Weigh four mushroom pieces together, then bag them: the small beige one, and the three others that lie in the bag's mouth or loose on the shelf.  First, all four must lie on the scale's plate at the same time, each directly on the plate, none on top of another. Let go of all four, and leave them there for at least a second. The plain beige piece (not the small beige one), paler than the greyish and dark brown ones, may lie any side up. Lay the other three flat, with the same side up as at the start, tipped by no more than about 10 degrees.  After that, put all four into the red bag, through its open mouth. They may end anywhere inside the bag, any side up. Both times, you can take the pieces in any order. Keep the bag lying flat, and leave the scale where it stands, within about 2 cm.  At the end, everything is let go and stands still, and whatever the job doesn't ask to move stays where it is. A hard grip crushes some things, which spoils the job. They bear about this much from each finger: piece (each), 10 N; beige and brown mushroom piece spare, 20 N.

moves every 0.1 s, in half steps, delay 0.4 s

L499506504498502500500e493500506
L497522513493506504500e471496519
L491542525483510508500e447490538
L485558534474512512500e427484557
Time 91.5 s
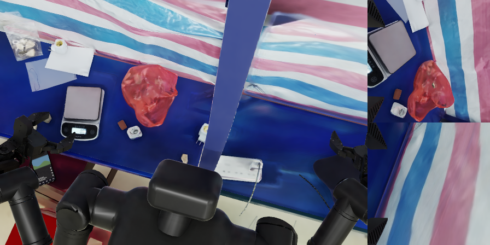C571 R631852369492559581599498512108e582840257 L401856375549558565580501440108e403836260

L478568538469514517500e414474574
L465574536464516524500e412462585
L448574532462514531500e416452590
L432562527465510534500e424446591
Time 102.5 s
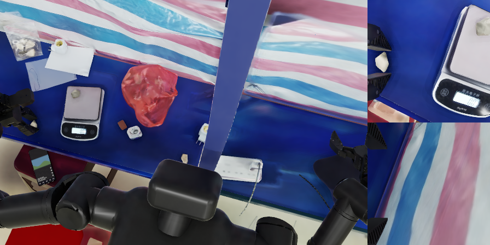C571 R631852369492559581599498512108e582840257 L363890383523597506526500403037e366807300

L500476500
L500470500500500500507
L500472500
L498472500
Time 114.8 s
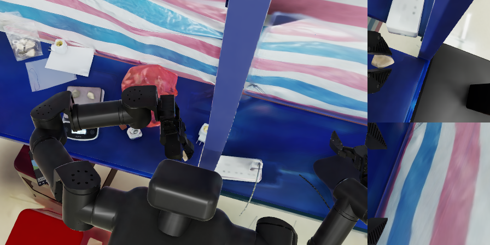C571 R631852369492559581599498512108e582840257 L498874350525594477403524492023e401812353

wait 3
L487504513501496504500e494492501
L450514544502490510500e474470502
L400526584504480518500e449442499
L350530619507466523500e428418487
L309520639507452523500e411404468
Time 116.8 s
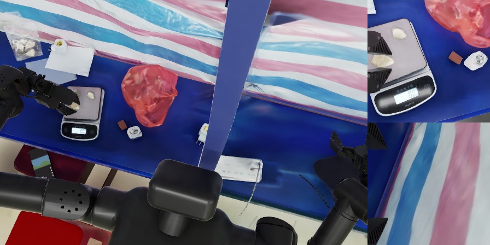C571 R631852369492559581599498512108e582840257 L400875394531594511463523410023e362784316

hold
L500506500
L500512500
L502516500
L502518498
L502516498
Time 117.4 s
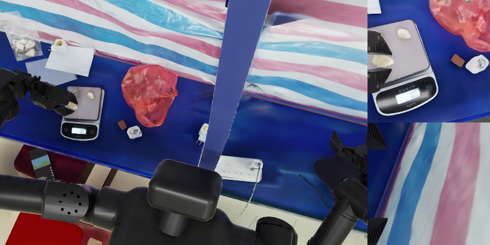C571 R631852369492559581599498512108e582840257 L400875394532594512463524410023e362785314

L500514498
L500510500498500502514
L500506498498500502509
L502492498500502500506
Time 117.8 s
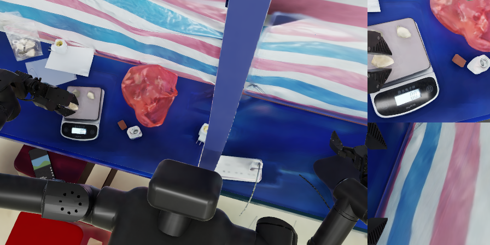C571 R631852369492559581599498512108e582840257 L400878394532594512464524410023e362785315

L502482498
L500474502
L502474502
L502474502
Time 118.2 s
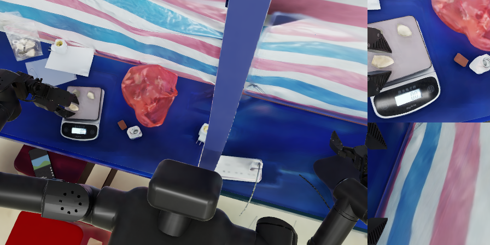C571 R631852369492559581599498512108e582840257 L400878394532594512463523410031e362784315

L502474502
L502482502
L502492502
hold
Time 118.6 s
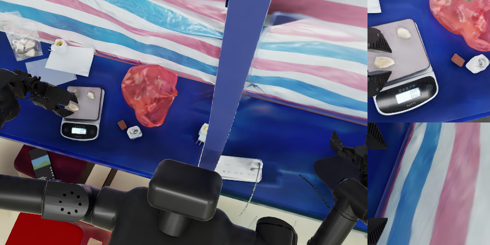C571 R631852369492559581599498512108e582840257 L400874394532594512463523410031e362785314

hold
L508498500499504504500e502496510
L527500502494518511500e508488537
L559506499489536517500e520482571
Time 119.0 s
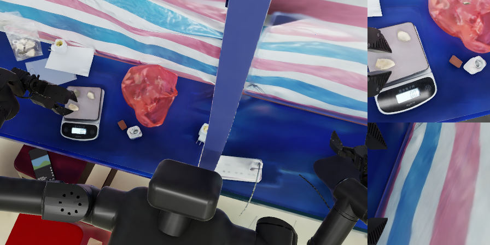C571 R631852369492559581599498512108e582840257 L400872394532594512463524410031e362784315

L593514494486550520500e536488597
L618528480484556518500e550504606
L639538463482558512500e560522604
L637542451483554506500e562536587
L618538449486542501500e555542566
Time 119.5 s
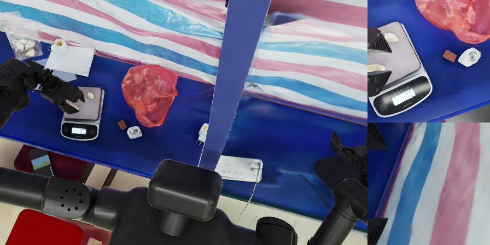C571 R631852369492559581599498512108e582840257 L410872394522597500442513419031e366783325

L576526463490524500500e537530537
L531512483496510501500e516514515
L505504497
hold
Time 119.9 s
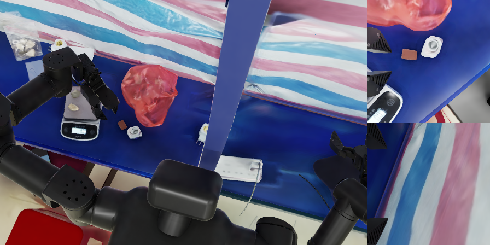C571 R631852369492559581599498512108e582840257 L437880386513597482416501445031e376786342

hold
hold
L500510498
L502520498
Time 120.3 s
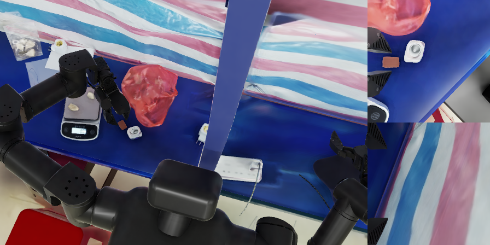C571 R631852369492559581599498512108e582840257 L441881384512597480414500449031e380789345

L502526500500502498500
L502526498
L500526498
L502526498498502500500
L500524498498502500495
L500520500500500500495
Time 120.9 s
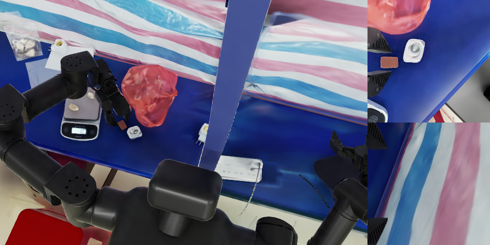C571 R631852369492559581599498512108e582840257 L441885384513597480414501449031e381791346

L498510500500500500492
L500504500500500500492
L500502500500500500492
L502502500500500500492
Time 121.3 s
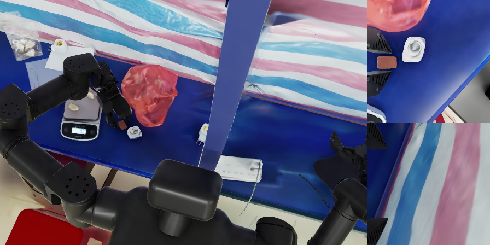C571 R631852369492559581599498512108e582840257 L441889383512597479413500450029e382792347

L502502500500500500494
L502502500500500500495
L500490500500500500495
L500478498500500500506
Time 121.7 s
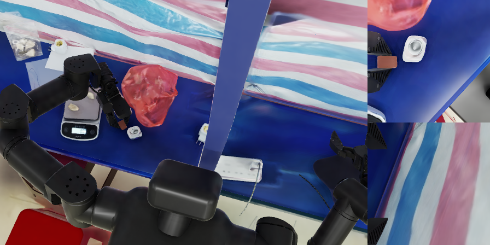C571 R631852369492559581599498512108e582840257 L441890384512597479413500450021e382792347

L500468500
L501466504
L501468504
L500468502
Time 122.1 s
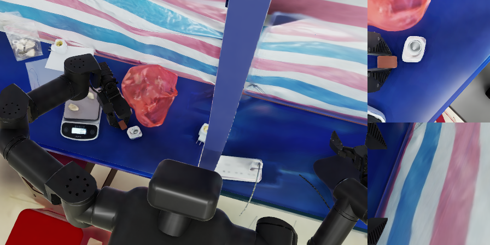C571 R631852369492559581599498512108e582840257 L441888383512597479413500450021e382792347

L500468502
L500466502
L500478502
L500490502
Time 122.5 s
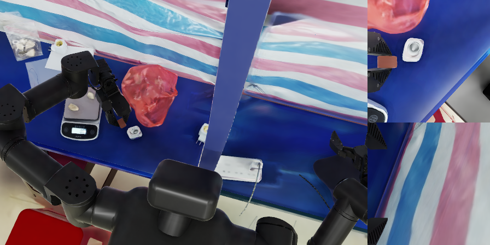C571 R631852369492559581599498512108e582840257 L441882383512597479413500450021e380790346

hold
hold
hold
hold
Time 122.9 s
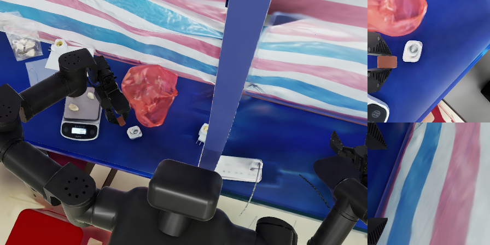C571 R631852369492559581599498512108e582840257 L441879383512597479413500450021e378788344

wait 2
L467498518500478500500e484492483
L388490551500432500500e453478445
L315484570500396502500e431468411
L331486550500412502500e446474422
L420496518500462502500e478488464
L484502503500494500500
hold
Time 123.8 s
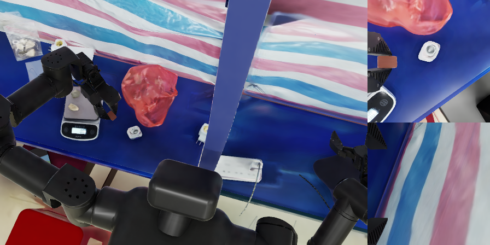C571 R631852369492559581599498512108e582840257 L422876392520597486442500419021e373786338

hold
hold
hold
hold
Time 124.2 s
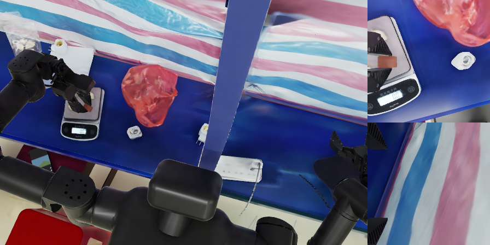C571 R631852369492559581599498512108e582840257 L411875394522597489456500410021e368783330

hold
L502506500
L500512500
L500518498
L497518497
L497512497
L498510498
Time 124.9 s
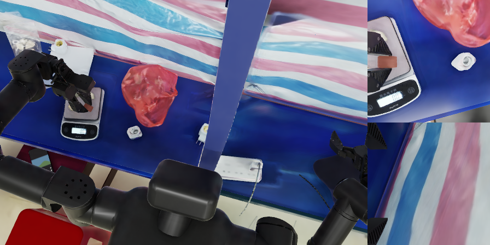C571 R631852369492559581599498512108e582840257 L412876394522597490456500410021e368784331

L500512498
L500510498500500502514
L498506498500500502510
L500490498500500500507
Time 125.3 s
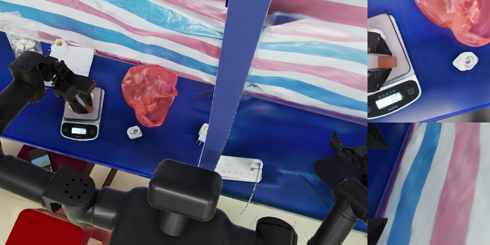C571 R631852369492559581599498512108e582840257 L412878394522597490456500410021e369784331

L500478498
L498470500
L500468500
L500480500
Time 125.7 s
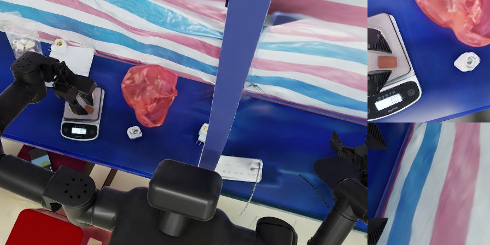C571 R631852369492559581599498512108e582840257 L412879394522597490456500410030e369784331

L500492500
hold
hold
L497496507500504500500e504502507
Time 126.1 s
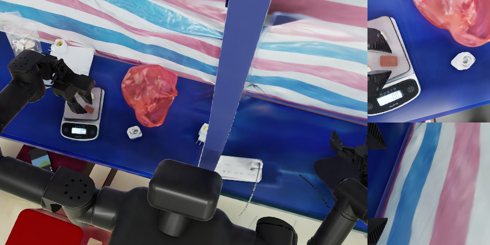C571 R631852369492559581599498512108e582840257 L412874394522597490457501410030e368783330

L498492527500512502500e516508527
L503490549500522502500e532516550
L507492558500528502500e544524562
L505496552500526500500e548528559
L507502539500522498500e543526548
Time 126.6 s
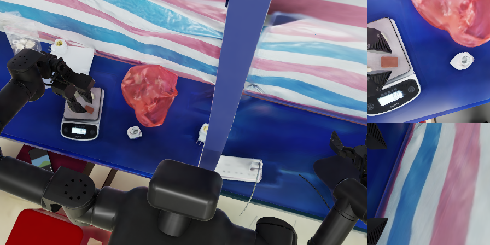C571 R631852369492559581599498512108e582840257 L412873396521597489453500412030e370784333

L501504522500514500500e529518530
L500504508e513508512
hold
hold
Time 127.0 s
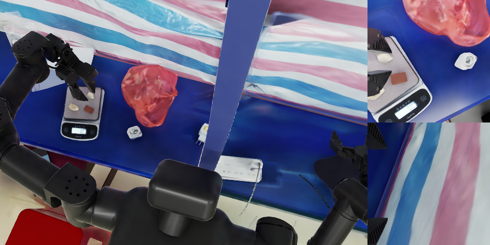C571 R631852369492559581599498512108e582840257 L414872406519597485436501423030e377788343

hold
hold
L498512500
L498520500
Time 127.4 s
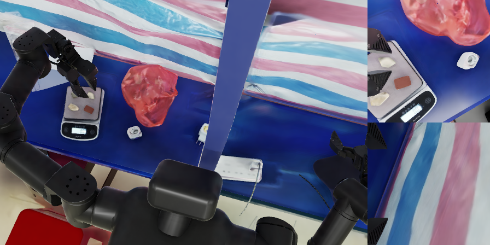C571 R631852369492559581599498512108e582840257 L414872407518597485434500424030e380790346

L500518500
L500518498
L500520500
L500520498
L500514498
L500512500500500500495
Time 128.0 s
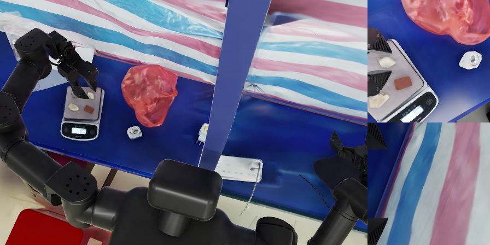C571 R631852369492559581599498512108e582840257 L414875407518597485434500425030e381791346

L500514500500500500495
L500510498500500500494
L500504498500500500494
L500502500500500500494
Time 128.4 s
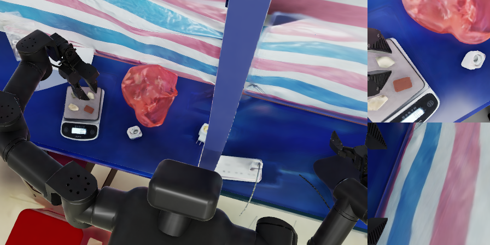C571 R631852369492559581599498512108e582840257 L413878407518597485434500425029e382792347

L500502500500500500494
L500502500500500500495
hold
hold
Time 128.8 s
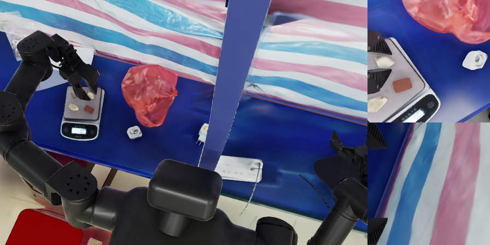C571 R631852369492559581599498512108e582840257 L413879407518597484434500425022e382792347

L500488500
L500478500
L500468500
L500466502
L500478502
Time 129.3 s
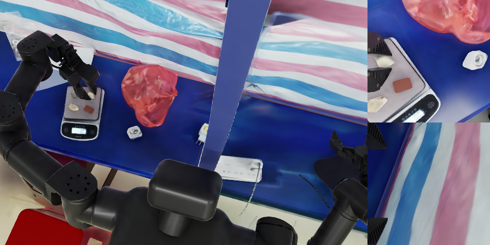C571 R631852369492559581599498512108e582840257 L414879407518597484434500425020e382792347

L500490502
L500494502
L498496502
L498496502
